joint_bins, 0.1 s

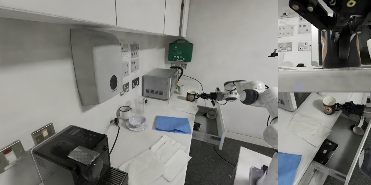R joints -65 67 5 -55 84 98 -119, 593 -580 60, 91 40 -9, 41 -91 -1, 18. Camera 226 789 591, 60 -71 -36, -76 -64 -1

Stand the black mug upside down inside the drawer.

127 126 128 128 127 127 129 0
